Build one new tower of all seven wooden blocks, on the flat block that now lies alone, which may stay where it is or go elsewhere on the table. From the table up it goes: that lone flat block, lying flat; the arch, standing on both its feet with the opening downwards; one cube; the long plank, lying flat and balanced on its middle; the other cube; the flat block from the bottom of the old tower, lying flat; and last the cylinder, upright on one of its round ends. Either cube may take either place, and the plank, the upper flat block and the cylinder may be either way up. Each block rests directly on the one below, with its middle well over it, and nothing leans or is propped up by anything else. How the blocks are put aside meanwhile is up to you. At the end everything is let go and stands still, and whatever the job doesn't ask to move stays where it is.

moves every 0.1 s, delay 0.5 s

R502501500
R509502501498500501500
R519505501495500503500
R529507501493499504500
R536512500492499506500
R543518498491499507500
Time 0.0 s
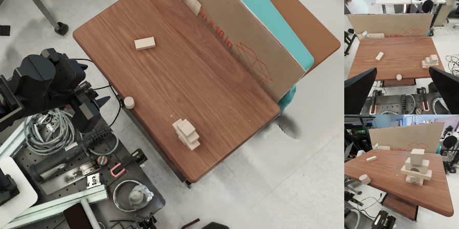C574 R456703326561564546561500420086

R548523496490498508500
R551528491491498509500
R551533488492498509500
R550538484493498509500
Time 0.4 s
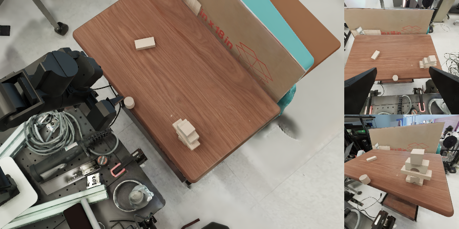C574 R465706326558570542561497421086

R546540482494498510500
R540540480495497509500
R534538480496498508500
R527533482497498506500
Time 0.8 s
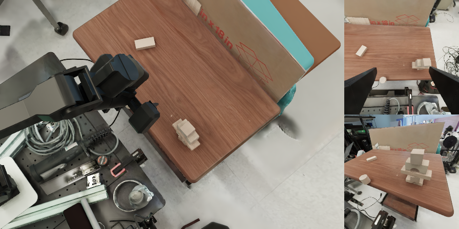C574 R484716324548581533563495423086

R519525486499499505500
R511515491499499503500
R504505496
hold
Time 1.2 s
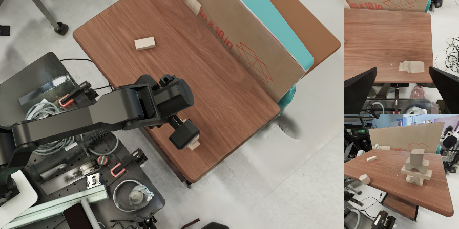C574 R503734316534590528567498425086

hold
hold
hold
R500504499501502500465
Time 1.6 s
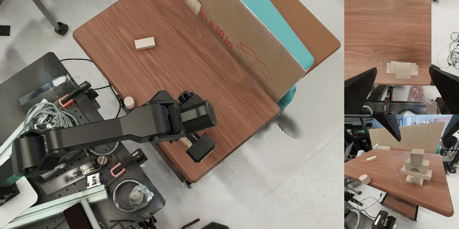C574 R508742312529592527567500426086

R500509499501502500465
R500512499500502500480
R500511500
R500511499500500500505
R500511500
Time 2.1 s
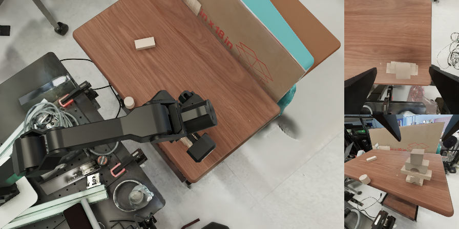C574 R508742312529592527567500426079

R501511500
R501512500
R500508500500500500470
R500505500500500500470
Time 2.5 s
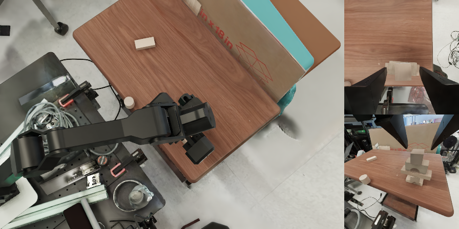C574 R508747312529592526566501425050

R500502500500500500483
R500501500500500500495
R499493500500500500495
R499484500500500500495
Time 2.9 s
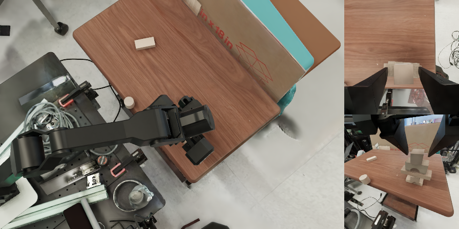C574 R508751312529592527566501425043

R492475515500505500505
R486471531501510500500
R489482524501508500500
R497494507500503500500
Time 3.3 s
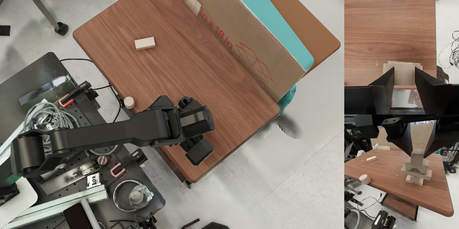C574 R508751312529592527566501425025

R501500497
hold
hold
hold
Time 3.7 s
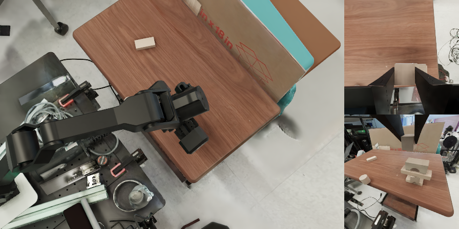C574 R505742319531592524560501420025

hold
hold
R500502503500501500500
R499509512500503501500
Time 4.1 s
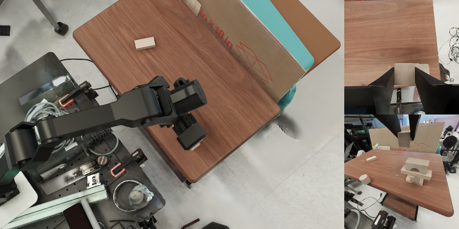C574 R504742320532592523559500419025

R496518523500507502500
R493527533500510503500
R490533540500513503500
R486535544500514502500
R482536546500515500500
R480535544501514499500
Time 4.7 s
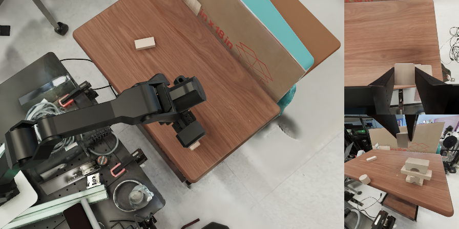C574 R504743323532592523557501418025

R479532540501513499500
R480527533501512499500
R484520524501509499500
R490513514501505499500
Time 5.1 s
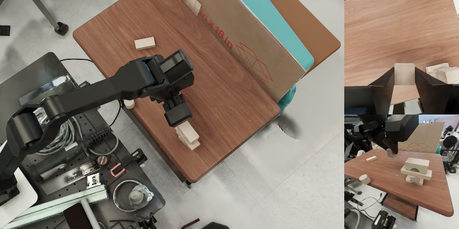C574 R498756339533593516542501409025

R496506505
R499502501
hold
hold
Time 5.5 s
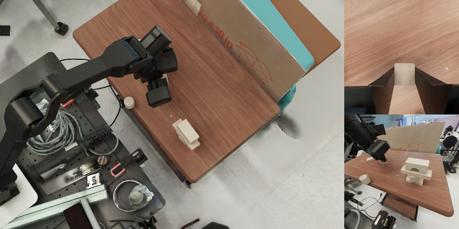C574 R489769355537592510524501403025

hold
R500505499
R500510499
R500509500
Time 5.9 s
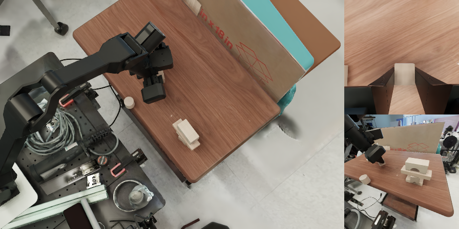C574 R488770356538592510523501403025

R500507500
R500503500
R500502500
R500501500500500500526
R499501500500500501526
R499499500500500500516
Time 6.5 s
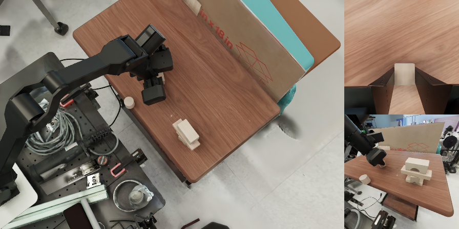C574 R488773356538592510523501403025

hold
R500484500500500500522
R500467499500501500524
R501455496501503499512
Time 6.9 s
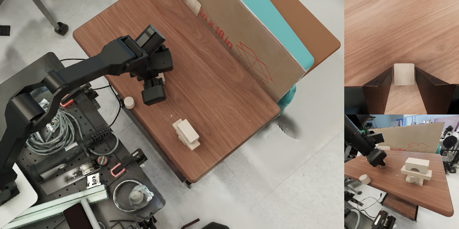C574 R488773356538592510523501403044

R502453492501506499500
R506458482500507498500
R510463474500508498500
R508480483500505499500
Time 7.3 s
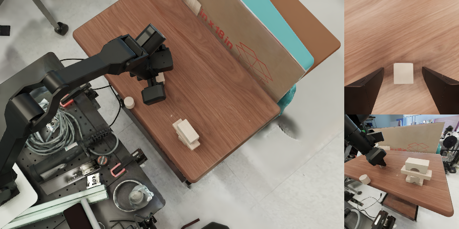C574 R488770356538592509522500403069

R503493494
hold
hold
hold
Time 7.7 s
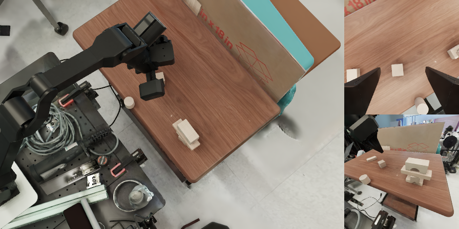C574 R490752352540591507515501401074

hold
hold
hold
R513502478500509498500
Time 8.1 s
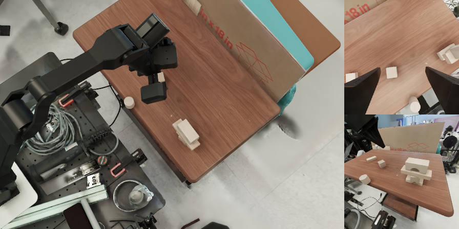C574 R492749349541591505512501401074

R540504427500529493500
R554504383499545489500
R542502394499540490500
R517500449499519495500
R502500492500503499500
R499500503
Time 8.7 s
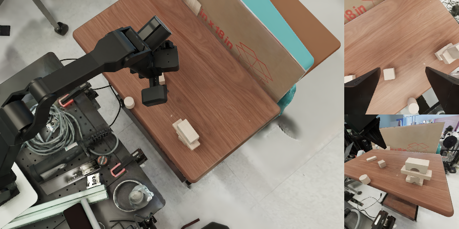C574 R495749343543590502503500400074

hold
hold
hold
hold
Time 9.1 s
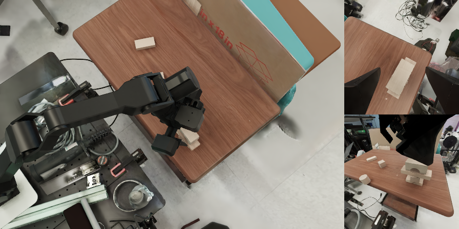C574 R510751313549585481462501407074

R500505500
R500510501
R500513501
R501513500
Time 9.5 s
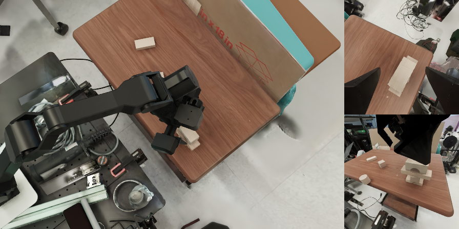C574 R510751313549585481462501408074

R501508499
R500508500
R500508500
R500508500
R501506499500501500479
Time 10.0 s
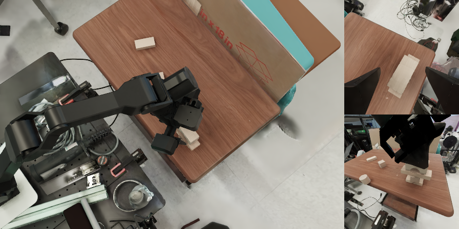C574 R510754313549585481462501407074

R501503499500501500479
R500501499499500500481
hold
R500501500500500500486
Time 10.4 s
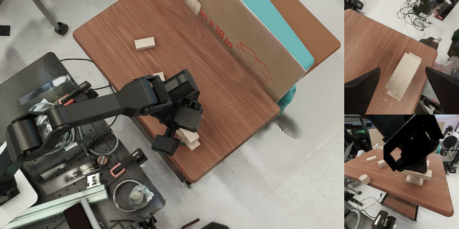C574 R510757313549585481462501407074

hold
R500501500500500500492
hold
R500501500500500500487
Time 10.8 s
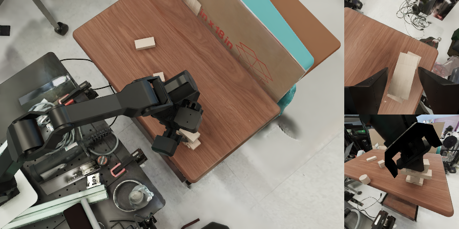C574 R510758313549585480462501408042

R500501500500500500491
R500487500500500500493
R499473499500500500494
R500478500500500500494
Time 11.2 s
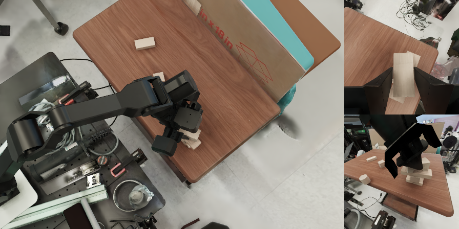C574 R510759313549585480462501408031

R500491500500500499494
R500499500500500500504
hold
hold
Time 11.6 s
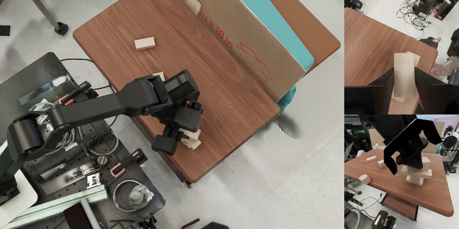C574 R510756313549585480462500408027

hold
hold
R498502511500498500500
R493506540500491499500
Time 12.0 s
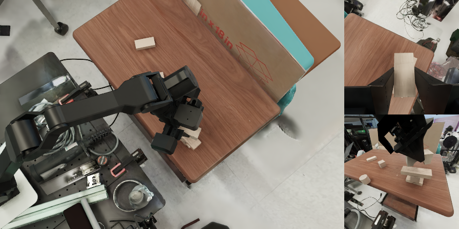C574 R510752313549585480462500408027

R482513578500482500500
R467519608500475500500
R451521621500471500500
R438522619500470500500
R432521605500473500500
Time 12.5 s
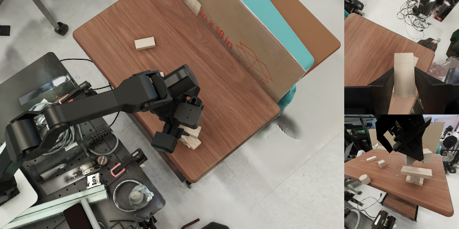C574 R509753318550585482466501406027

R438518580500478500500
R459511548500486500500
R484504518500495500500
R498501502
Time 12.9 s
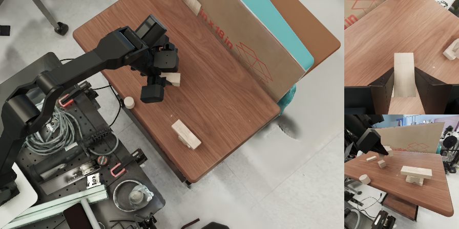C574 R492760357553585500498501400027

R502500499
hold
hold
hold
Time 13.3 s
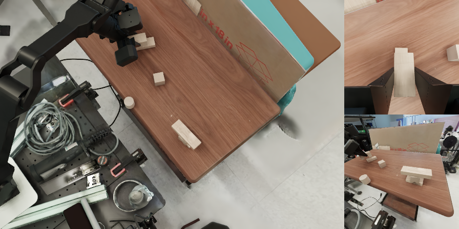C574 R470766384551585514526501403026

hold
R504501501
R508502501
R510503502
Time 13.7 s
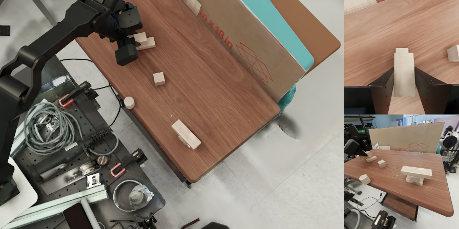C574 R471766384551585514525501403026

R510502503
R509503503500501500500
R509502503
R506502502
R502503501
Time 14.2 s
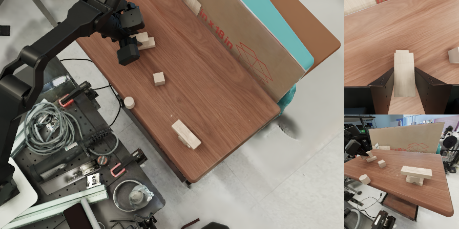C574 R473767384551585514524501403026

R501503500
R500505500
R500504500
R500502500
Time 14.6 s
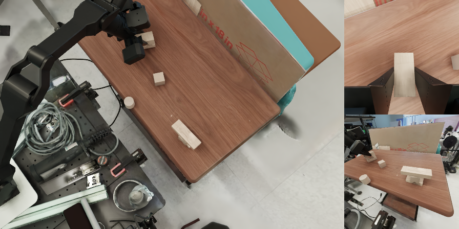C574 R476768386551585513524501403026

R500500500500500500526
R500499500500500500526
R500499500500500500517
hold
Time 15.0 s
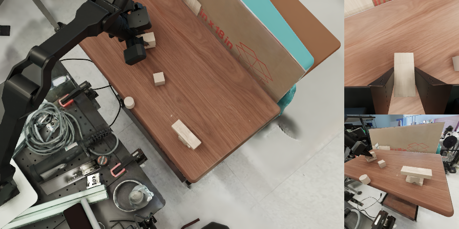C574 R477769386551585513523501403026

R499477499
R499455499
R500465500
R500487500
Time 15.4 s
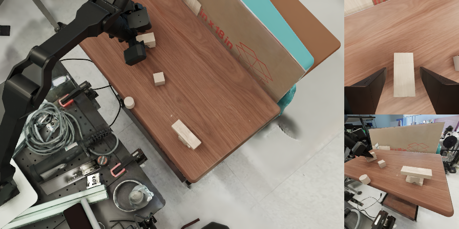C574 R477770385551585513523501403053

R500503499
R499503499
hold
hold
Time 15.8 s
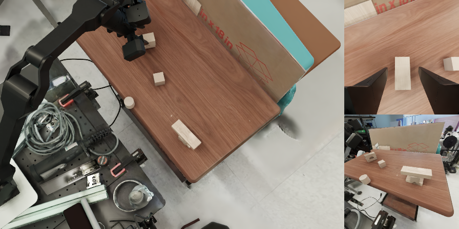C574 R477759385551585513523501403050

hold
hold
R502501497
R510503487
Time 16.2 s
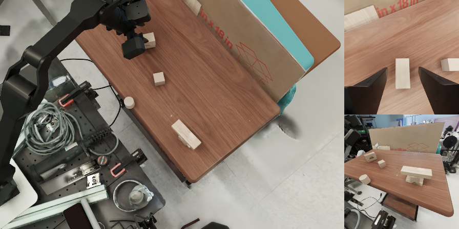C574 R477759385551585513523500403050

R517506474
R521509462
R521511455
R518512453499501500500
R513512454
R508509462
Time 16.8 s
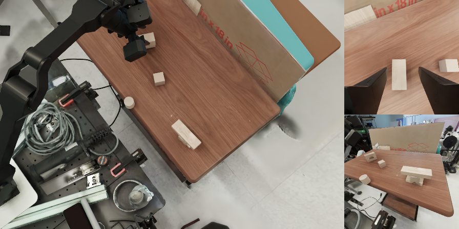C574 R479759382551585513523501403050

R503506477
R501502491
hold
hold
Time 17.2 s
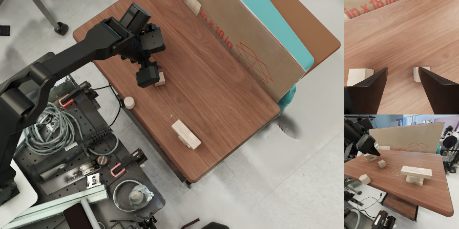C574 R488764362551585511522500402050

hold
hold
hold
R500505500
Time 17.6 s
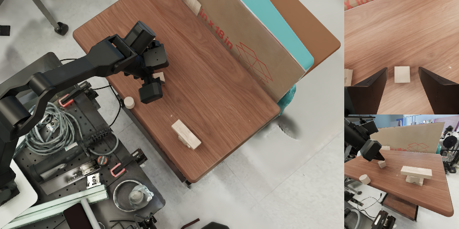C574 R489765356551585512522500403050

R499510501
R500513501
R500514501
R500514500
R500514500
R500510500500500500469
R500505500500500499469
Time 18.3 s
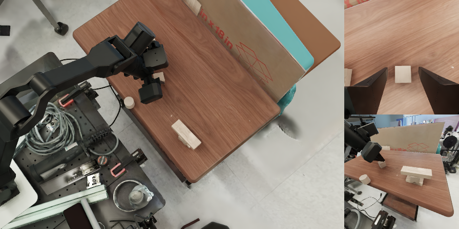C574 R489767356551585512523501403050

R500502500500500499483
R500502499500500500495
R499493499500500500495
R499485499500500500495
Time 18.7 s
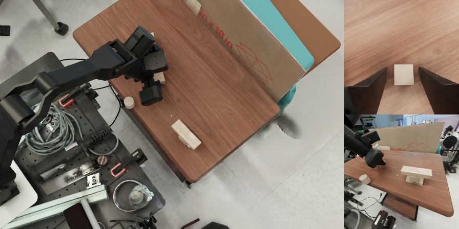C574 R488773356551585512523501403044

R494474516500495500505
R488468533500490500500
R483467542500487500500
R483468542500487500500
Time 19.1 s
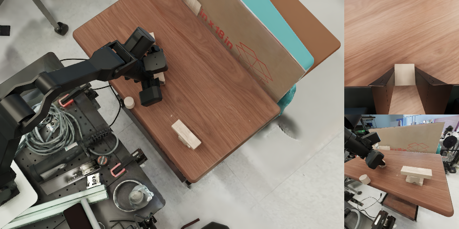C574 R488773356552585513523501403025

R491482524500493500500
R497495508
hold
hold
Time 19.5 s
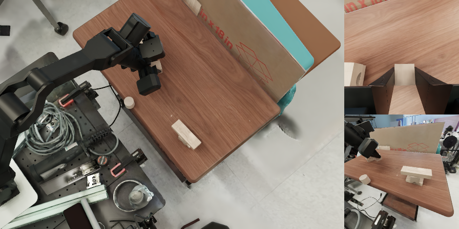C574 R484761367550585519534501406025

hold
hold
hold
R495501514499496500500
